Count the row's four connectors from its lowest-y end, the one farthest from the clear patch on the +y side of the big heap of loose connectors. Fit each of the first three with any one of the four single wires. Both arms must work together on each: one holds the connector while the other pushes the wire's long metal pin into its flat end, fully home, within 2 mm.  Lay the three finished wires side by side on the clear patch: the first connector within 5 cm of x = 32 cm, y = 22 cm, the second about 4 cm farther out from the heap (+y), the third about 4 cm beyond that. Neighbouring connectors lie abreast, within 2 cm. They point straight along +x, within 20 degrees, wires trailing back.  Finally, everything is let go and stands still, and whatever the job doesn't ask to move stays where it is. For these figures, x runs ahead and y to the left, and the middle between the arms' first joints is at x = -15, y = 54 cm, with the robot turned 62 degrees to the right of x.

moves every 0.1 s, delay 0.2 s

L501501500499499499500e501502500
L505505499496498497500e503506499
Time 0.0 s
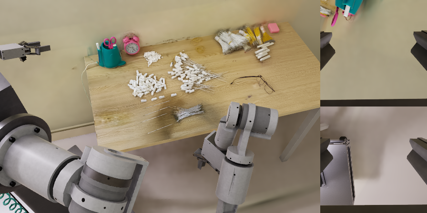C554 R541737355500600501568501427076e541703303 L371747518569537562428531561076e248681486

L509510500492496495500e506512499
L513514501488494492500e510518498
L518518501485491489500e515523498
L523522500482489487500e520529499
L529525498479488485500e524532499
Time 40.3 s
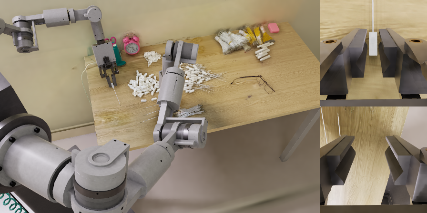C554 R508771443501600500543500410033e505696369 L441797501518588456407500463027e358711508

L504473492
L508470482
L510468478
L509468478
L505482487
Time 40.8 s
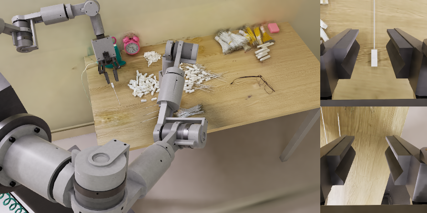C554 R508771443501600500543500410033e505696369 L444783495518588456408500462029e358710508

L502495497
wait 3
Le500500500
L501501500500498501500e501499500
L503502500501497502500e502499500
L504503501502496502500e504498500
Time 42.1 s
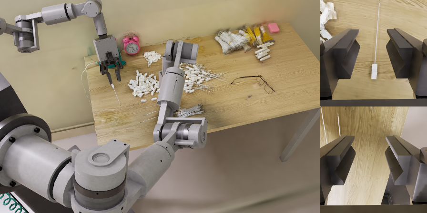C554 R508771443501600500543500410033e505696369 L448781493516591462412495452029e362709508

L512507502505489504500e509495500
L514506502505489504500e510494499
L515506502506488503500e510494499
L516506502506487502500e509494499
L516506502506487502500e510494499
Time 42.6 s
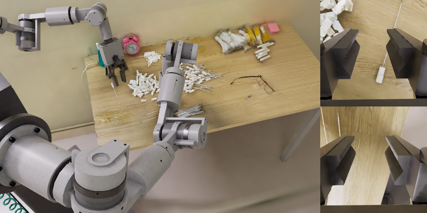C554 R508771443501600500543500410033e505696369 L454784494516595475425495434029e366706507

L518505502506486501500e511493499
L519504502507485500500e511493498
L519504502507485499500e511493498
L520504502506486498500e511493498
L521503501505486497500e511493498
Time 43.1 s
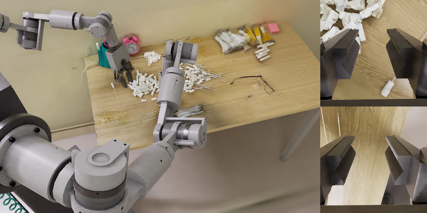C554 R508771443501600500543500410033e505696369 L464787495519598491447503416029e372703507

L521502501505485496500e512492497
L521502500505485495500e512492497
L522502500505486494500e512492496
L522501499504487494500e512492496
L521500498503487493500e512492495
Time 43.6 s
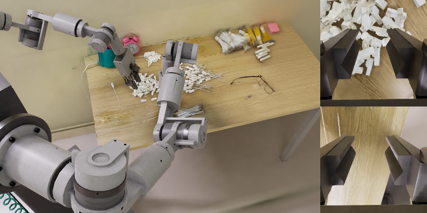C554 R508771443501600500543500410033e505696369 L475789495527596507473514405029e377699505

L521499497503487492500e511492496
L520500496502488492500e512492495
L520500495501489492500e512492495
L519500495501490492500e511493494
L519499494500490491500e510493495
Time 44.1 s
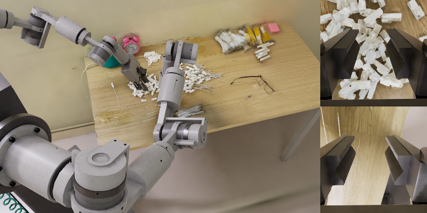C554 R508771443501600500543500410033e505696369 L485789494537591518500520402029e383695503

L517499493499491491500e509493495
L516500493499492492500e509493495
L514501493499493492500e509494495
L513500492498494492500e508494495
L512501492497494493500e508494495
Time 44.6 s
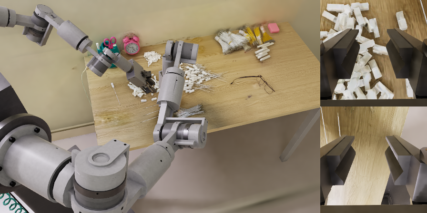C554 R508771443501600500543500410033e505696369 L494789490547585525520517404029e388692501

L511501493497494494500e508495495
L510501493497495494500e507495495
L509502493497496494500e506496496
L507502494498496495500e505496496
L506502494498497496500e505497496
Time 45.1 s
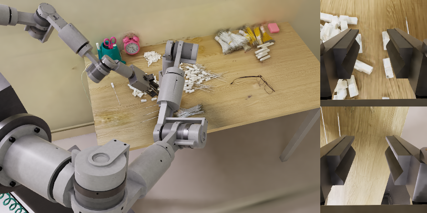C554 R508771443501600500543500410033e505696369 L499790487555580525532508406029e391690499

L505501494497498496500e504497498
L504502496497497497500e503497499
L503502497498498498500e503498497
L502501498499498498500e502498499
L502501498e502499499
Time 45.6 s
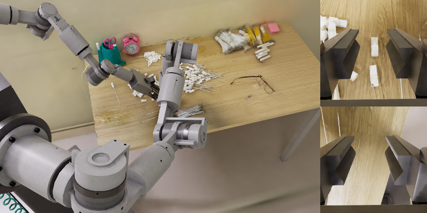C554 R508771443501600500543500410033e505696369 L502791484558577525537502407029e393688497

L501501499499500499500e501499500
Le500499502
hold
hold
hold
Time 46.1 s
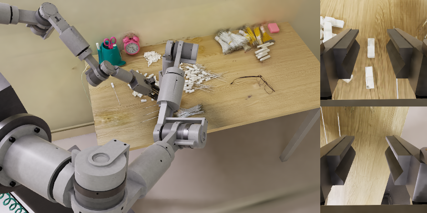C554 R508771443501600500543500410033e505696369 L502792484559577525538501407029e394688497

hold
L500501500500500500491
L500502500500500500491
L499503500500500500493
L499503500
L499503500
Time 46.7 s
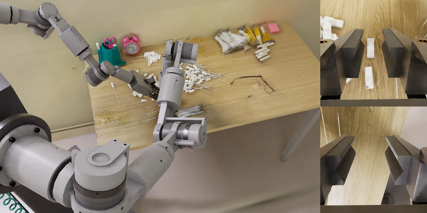C554 R508771443501600500543500410033e505696369 L502792484560576525538500407019e394688497

L499503500
L499504500
L500504500
L500503500
L499502500
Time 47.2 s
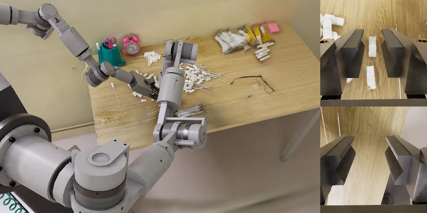C554 R508771443501600500543500410033e505696369 L502793484559576525538501407019e393688496

hold
hold
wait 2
L500502500
L501503500
L501503501
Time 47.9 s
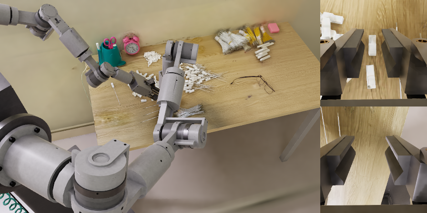C554 R508771443501600500543500410033e505696369 L502794484559576525538501408019e393689496

L501503500
L501503500
L500503500
L500503501
L500503500
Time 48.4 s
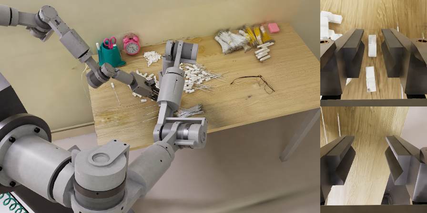C554 R508771443501600500543500410033e505696369 L502796484560576525538501407019e393690495

L501503500
L501503500
hold
hold
hold
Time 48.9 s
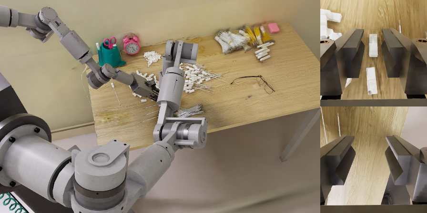C554 R508771443501600500543500410033e505696369 L503797485560576525538501407019e393690494

hold
L500500500500500500481
L500500500500500500481
L500500500500500500491
L500500500500500500494
L500500500500500500494
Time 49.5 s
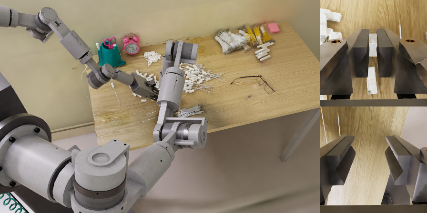C554 R508771443501600500543500410033e505696369 L503797485560576525538501407007e393690495

L500500500500500500494
hold
hold
L492483497
L483466493
L490476499
L499493503
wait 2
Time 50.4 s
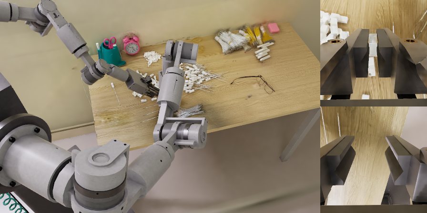C554 R508771443501600500543500410033e505696369 L498789483559576525538501408008e392687500

hold
L493503488499500501494e500504496
L477509459498499504494e499512484
L459514428497499507494e498522471
L448511413497500508494e497525464
L450505422497500507494e495522466
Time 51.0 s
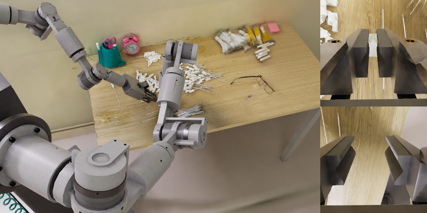C554 R508771443501600500543500410033e505696369 L490792467555580523539500408008e392691496

L466501449497500505494e496515477
L486500481e498506490
L497500498
hold
hold
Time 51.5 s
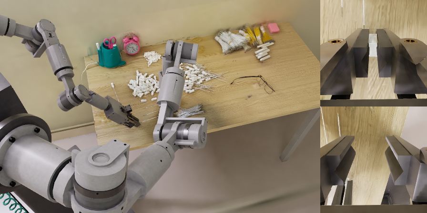C554 R508771443501600500543500410033e505696369 L475793444549585520538499408008e390698486

hold
L499500502500499500494e500500500
L497500507e498501503
L496500508500498500494e497501505
L498500505e499501502
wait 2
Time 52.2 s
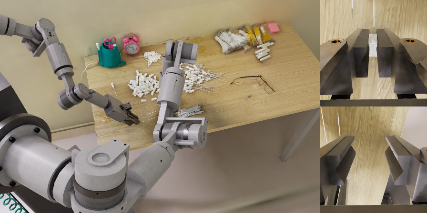C554 R508771443501600500543500410033e504696369 L474793447548585521541500409007e390698487

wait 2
R498505504e498501500
R492518513503501501500e493504500
R486533521507501503500e488509497
R482543524508501504500e484511496
R480545522508502504500e483510497
R482537518507502503500e485508498
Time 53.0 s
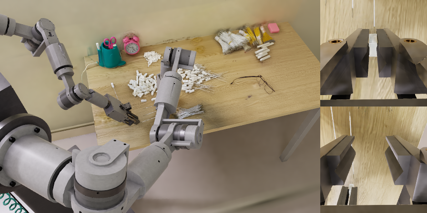C554 R503783451497600508542509409033e501698369 L474793447548585521541500409007e390698487

R488524510504501502500e491505499
R494509504e496501500
R499502501
hold
hold
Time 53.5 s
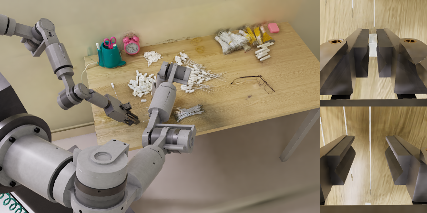C554 R498794456494599515539516410033e496701368 L474793447548585521541500409007e390698487

hold
R499500500500500500487 L500501499
R499501500500500500487
R498502500500500500491 L501501499
R498502499 L502501499
R498502499 L502501498
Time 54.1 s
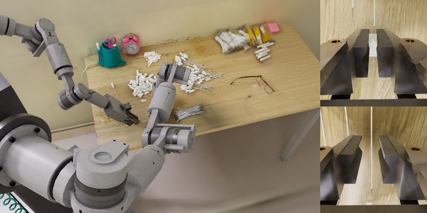C554 R497794456494599515540516410018e496701368 L474793447548585522541500409007e390698487

R498502499 L501502499
R498502500 L501502499
R499502499 L501501499
R498502500 L501501498
R498502500 L501501498
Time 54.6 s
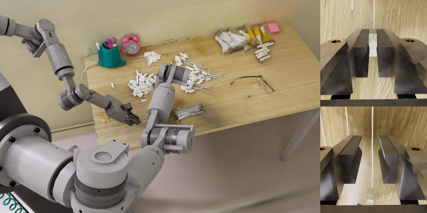C554 R496795456493599515540516410018e495701368 L475794447549585522541500409007e390698486

R498501500 L500502499
R499502499 L500503500
R499502499 L500503500
R498502499 L500502500
R498502499 L500502499
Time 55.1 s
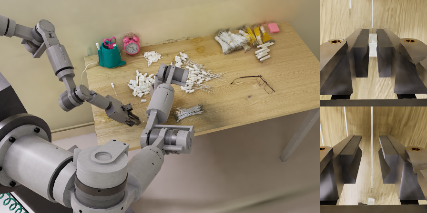C554 R496796455493599515540516410018e495701368 L475795446548585522541500409007e390698485

R498502500 L500502499e504497499
Le504496500
hold
R500502500
R500502500
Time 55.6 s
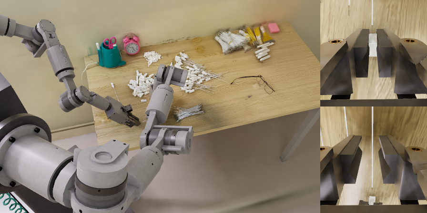C554 R495796455493599515540516410018e494702367 L475796446548585522541500409007e391698485

R500502500
hold
R500502500
R500502500
R499502500
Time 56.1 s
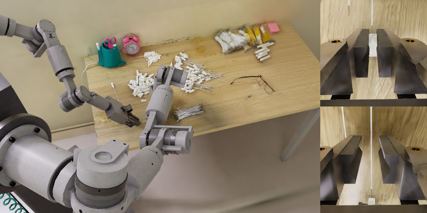C554 R495798455494599515539516409018e494702368 L475796446548585522541500409007e391698485

R499502501
R500502500
R500500500
R500500500
hold
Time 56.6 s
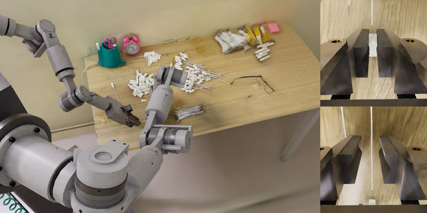C554 R495798455494599515539516409019e494701368 L475796446548585522541500409007e391698485

hold
L501501501
L502501501
L501502501
L500502500
L500503500
L500503500
hold
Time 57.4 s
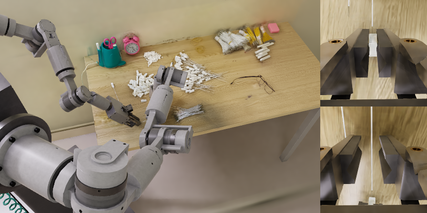C554 R495798455494599515539516409019e494701368 L476796446548585522541500409007e391698485

hold
hold
hold
R500501500500500500481
R500502500500500500481
R501502498500500500489
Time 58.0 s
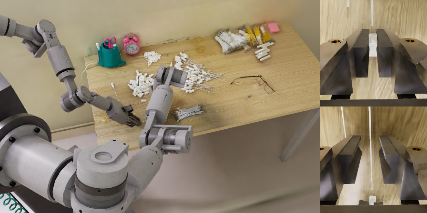C554 R495798455494599514539516409011e494701368 L476796446549585522541500409007e391698485

hold
hold
hold
hold
L498499500501500497494
